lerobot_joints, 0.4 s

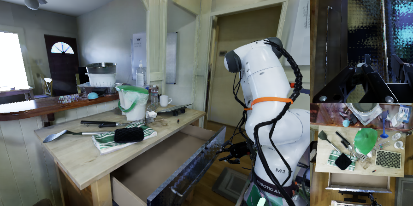R joints -32 31 -40 -153 78 96 -76, 242 -178 -120, 74 52 -43, 50 1 86, 40. Camera -3 635 403, 66 -71 -26, -73 -68 0
{"j1.pos": -32.3, "j2.pos": 30.9, "j3.pos": -39.6, "j4.pos": -152.7, "j5.pos": 78.2, "j6.pos": 96.2, "j7.pos": -76.1, "grip.pos": 45}

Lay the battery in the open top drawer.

{"j1.pos": -31.3, "j2.pos": 30.1, "j3.pos": -39.7, "j4.pos": -153.6, "j5.pos": 78.0, "j6.pos": 96.6, "j7.pos": -76.3, "grip.pos": 45}
